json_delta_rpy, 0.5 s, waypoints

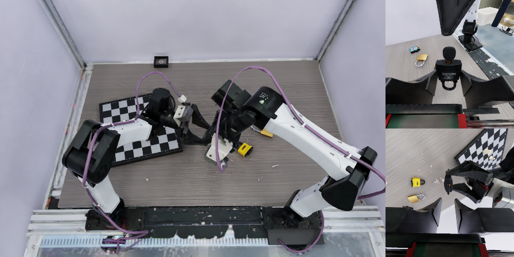R 223 -52 250, 10 39 -92, 34 85 40, 34. L 247 -16 171, -33 -94 -7, -94 33 -5, 53. Camera -172 12 953, 49 2 -87, 0 -100 -3

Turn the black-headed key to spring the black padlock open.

{"right": {"position": {"x": 3.0, "y": -5.3, "z": 5.7}, "rotation": {"roll": -0.2, "pitch": -1.7, "yaw": -1.5}}, "left": {"position": {"x": -2.3, "y": 0.6, "z": 0.4}, "rotation": {"roll": -0.4, "pitch": -0.1, "yaw": -0.7}, "grip": 0.15}}
